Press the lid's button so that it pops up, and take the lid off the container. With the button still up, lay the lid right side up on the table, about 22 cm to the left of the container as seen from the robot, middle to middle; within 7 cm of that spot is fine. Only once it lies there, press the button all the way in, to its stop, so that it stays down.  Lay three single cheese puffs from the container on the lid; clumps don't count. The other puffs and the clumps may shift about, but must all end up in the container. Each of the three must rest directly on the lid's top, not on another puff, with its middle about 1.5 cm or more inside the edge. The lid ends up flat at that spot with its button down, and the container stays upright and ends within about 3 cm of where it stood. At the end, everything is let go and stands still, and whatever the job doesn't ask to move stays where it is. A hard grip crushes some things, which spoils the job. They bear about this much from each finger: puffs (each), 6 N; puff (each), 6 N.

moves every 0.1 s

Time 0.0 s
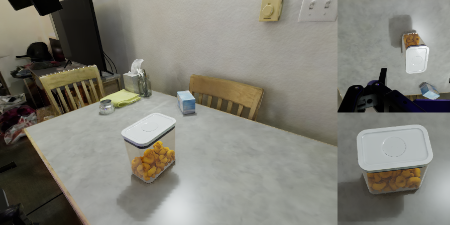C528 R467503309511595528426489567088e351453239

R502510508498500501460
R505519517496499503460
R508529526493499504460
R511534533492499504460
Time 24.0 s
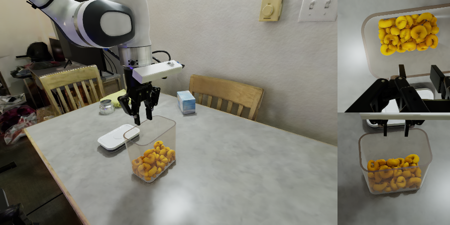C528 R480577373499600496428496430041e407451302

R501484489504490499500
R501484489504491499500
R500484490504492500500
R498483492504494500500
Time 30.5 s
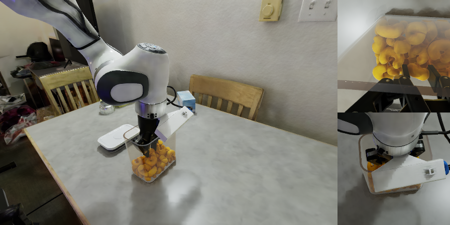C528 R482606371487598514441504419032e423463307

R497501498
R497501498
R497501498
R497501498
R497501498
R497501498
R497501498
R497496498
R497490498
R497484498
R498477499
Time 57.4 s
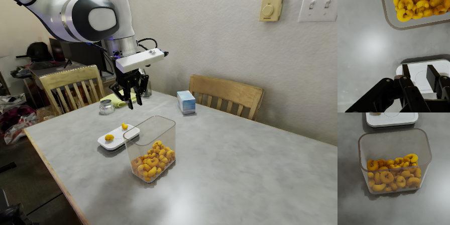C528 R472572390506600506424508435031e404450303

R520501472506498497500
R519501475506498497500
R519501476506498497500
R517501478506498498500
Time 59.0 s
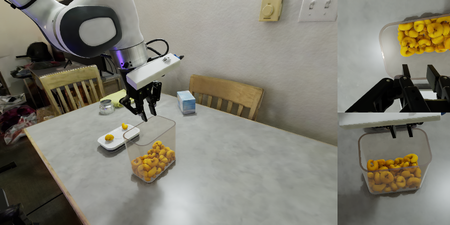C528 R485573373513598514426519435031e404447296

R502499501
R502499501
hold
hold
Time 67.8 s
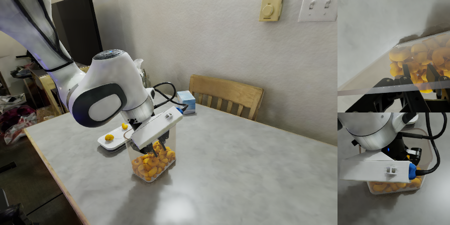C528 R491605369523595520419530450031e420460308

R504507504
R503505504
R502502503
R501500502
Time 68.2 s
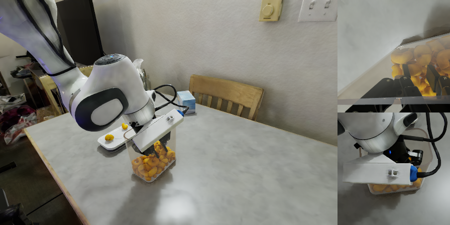C528 R492607370524595521419532450031e421462309

hold
R499498500
R498498500
R498499500
R498499499
R499499499
R499499499
R499499499
R499499499
R500499499
R500499500
R500499500500500500489
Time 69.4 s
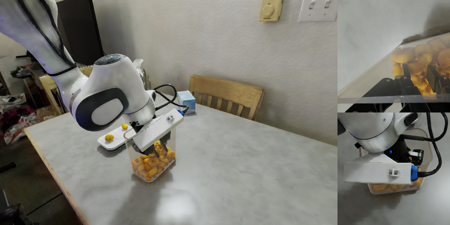C528 R492607370524595521420532450029e421462309

R500499500500500500489
R500499500500500500493
hold
hold
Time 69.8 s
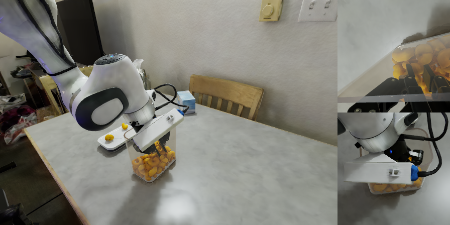C528 R492606370525595521420532450020e421462309

hold
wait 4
R500494499
R500489499
R500483499
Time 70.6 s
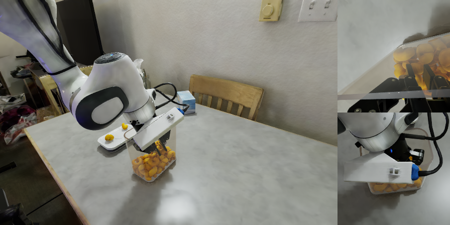C528 R493605371525594521420533450020e421462309

R499478498
R497483497
R496489496
R495495495
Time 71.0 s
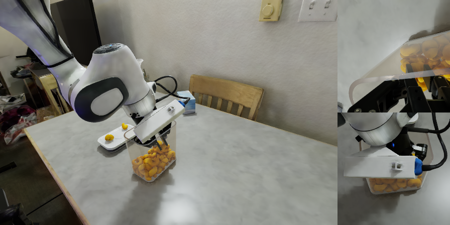C528 R493600371525594522420533450020e419459307

R495499495
R495500495
R497500496
R498499497
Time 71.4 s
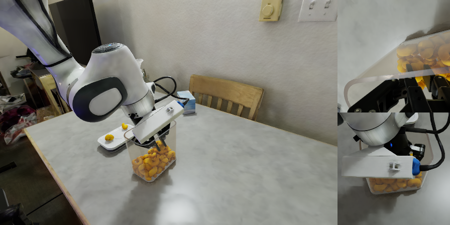C528 R492601370524595521420532450020e418459307

R499498499
R500499499
hold
hold
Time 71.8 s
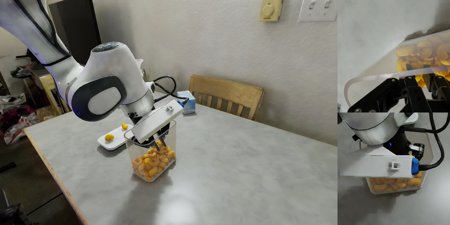C528 R492600370524595521419532450020e418458306

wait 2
R501483500
R501466500
R501444500
R500429500
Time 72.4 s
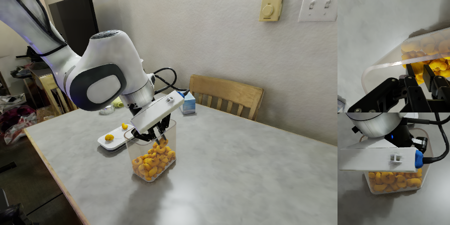C528 R493591371524595521420532450020e414455303

R496422501499500500500
R493421502
R483443512495499502500
R475465524492498503500
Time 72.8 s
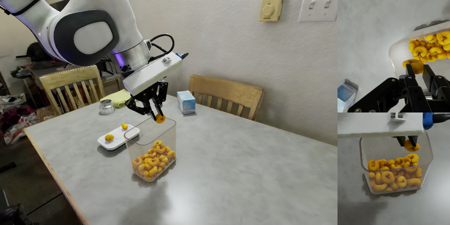C528 R490570371523596518420529448020e403447294

R470484536490498505500
R470497544489498505500
R472504547489497505500
R474508549488497505500
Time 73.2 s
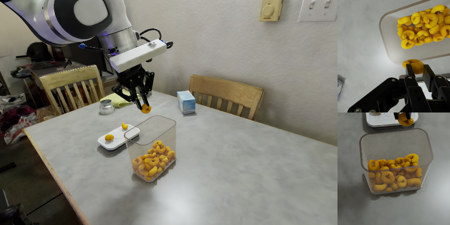C528 R479566379518598507420519443020e400446296

R485509541492498504500
R485511542492498504500
R483512544491498504500
R478513549489497505500
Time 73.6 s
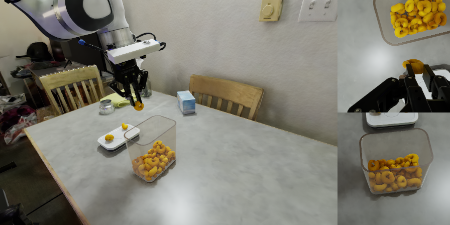C528 R474567386515599498420511441020e401448301

R483512544492497504500
R483518544493497504500
R482525543492498504500
R478530545491498505500
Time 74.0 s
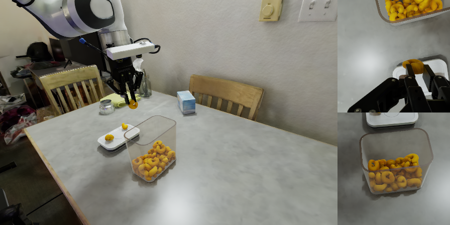C528 R466570395510599488421501439020e404453309

R483526540494498504500
R487534537495498503500
R490541532496498503500
R489548531496498503500
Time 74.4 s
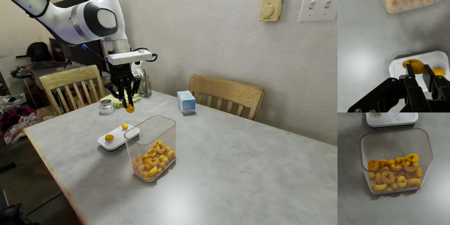C528 R462577401508598482422495438020e406459317

R490540528497498502500
R492542525
R494541522
R495540520
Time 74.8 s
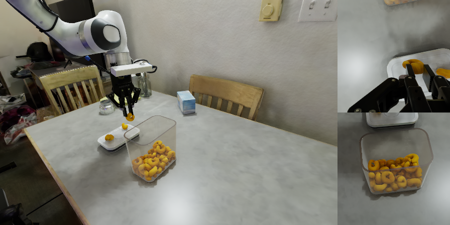C528 R460587403507597479422492438020e409465323

R496538520
R497534520
R497530520
R497526520503499500500
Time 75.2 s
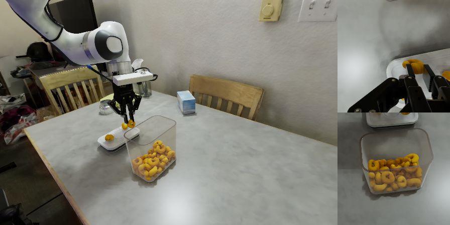C528 R460595403506597478422491438020e410468325

R497523519503499500500
R497522519503499500500
R497521519
R497522518
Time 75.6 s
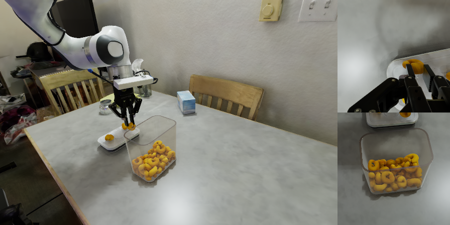C528 R460598404506597479422491438020e411470326

R497522518
R498519518
R498516518
R498513518
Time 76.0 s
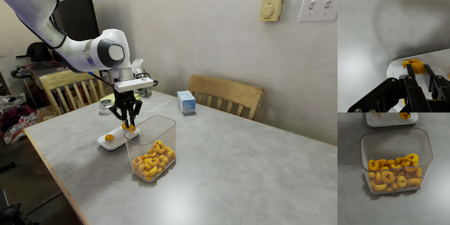C528 R460600404506598479422491438020e412471327

R498512517
R498512517
R498511514
R499509510
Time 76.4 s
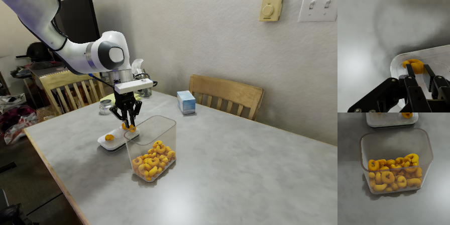C528 R459602407506598480423492437020e412473329

R500505505
R501501502
hold
hold
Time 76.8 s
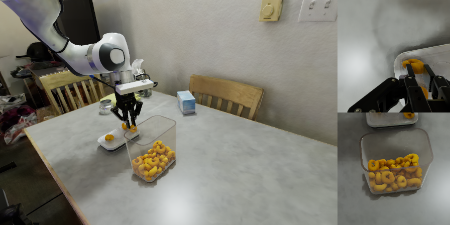C528 R460603409507598481423493437020e412474330

R498499498
R498499499
R498499499
R498499499
R498499499
R498499499
R498499499
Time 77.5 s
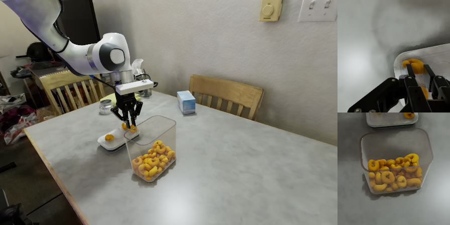C528 R459603409507598481423493437020e412474330

R498499498500500500508
R499499498500499500508
R499497498500499500505
R499496498
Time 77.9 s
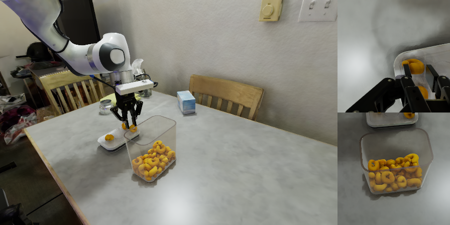C528 R459603409506598481423493437028e412474330

R499484498
R499472498
R494455492502496504500
R488443485503493508500
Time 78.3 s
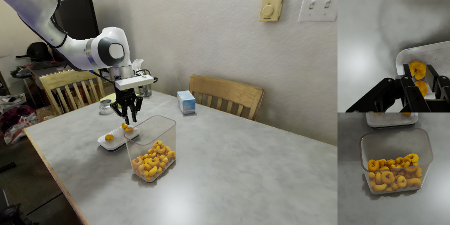C528 R460599410507598483423494437028e411472329

R480442475505490513500
R477445467506487516500
R478456465506487515500
R480465467505488513500
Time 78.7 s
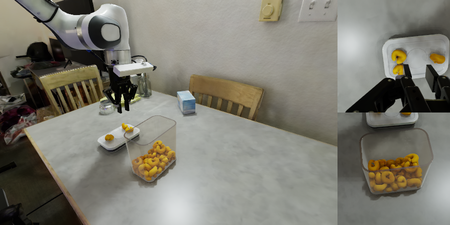C528 R455582405493599491431489429028e409461318

R484479475503492509500
R488488482501494505500
R491495488499496503500
R493497491499497502500
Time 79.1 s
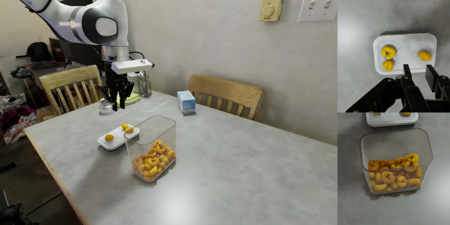C528 R452579402489599492434487426028e408457313

R495497492499497502500
R497496492
R498496493
R499496495
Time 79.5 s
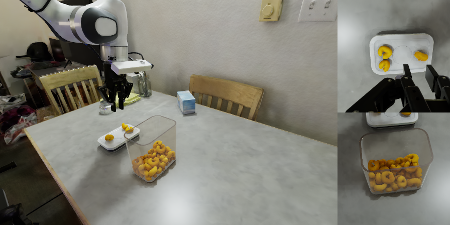C528 R452579401488599491436486424028e408457313

R499497497
hold
hold
hold
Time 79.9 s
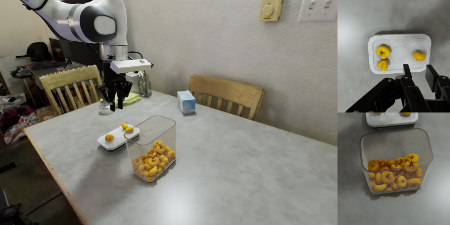C528 R451578400488599491437485424028e408457312

hold
hold
hold
hold
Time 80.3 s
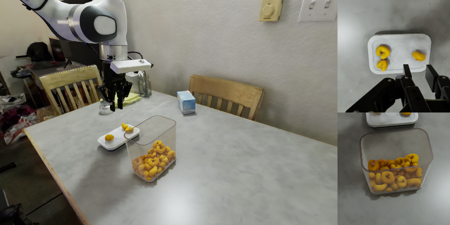C528 R451578400488599491437485424028e408457312

hold
hold
hold
hold
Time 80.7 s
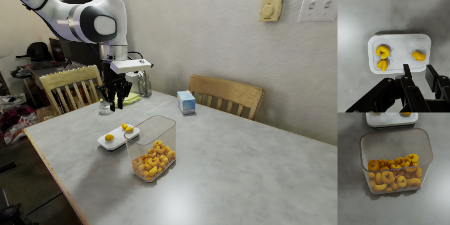C528 R451578400488599491437485424028e408457312

hold
hold
hold
hold
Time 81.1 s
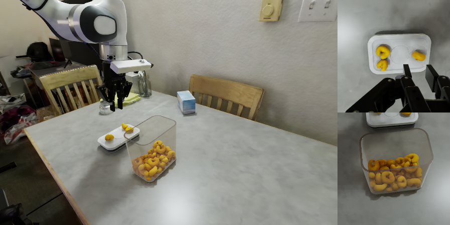C528 R451578400488599491437485424028e408457312

done
